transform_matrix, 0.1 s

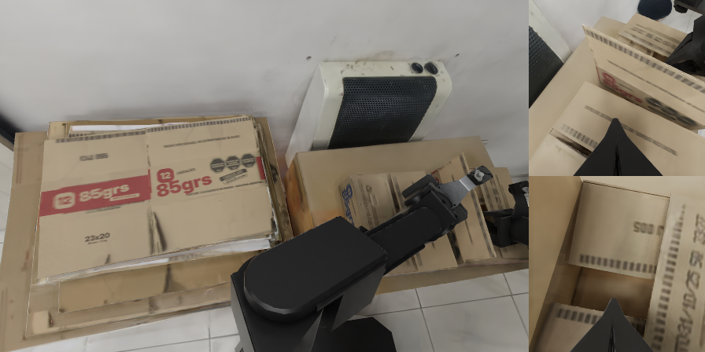R 434 -294 95, 53 7 -84, 12 -99 -1, 0. L 472 -135 174, 35 -69 -64, -89 -46 0, 0. Camera 315 322 733, 38 -15 -92, -12 -99 11
right matrix: 0.837 0.117 0.534 0.434 0.095 -0.993 0.068 -0.294 0.539 -0.006 -0.842 0.095; gripper: 0.000
left matrix: 0.294 -0.888 0.352 0.472 -0.564 -0.459 -0.686 -0.135 0.771 0.003 -0.637 0.174; gripper: 0.000

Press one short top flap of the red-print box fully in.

right matrix: 0.877 0.015 0.479 0.447 0.012 -1.000 0.009 -0.296 0.480 -0.002 -0.878 0.089
left matrix: 0.295 -0.888 0.352 0.472 -0.565 -0.459 -0.685 -0.135 0.770 0.004 -0.638 0.174
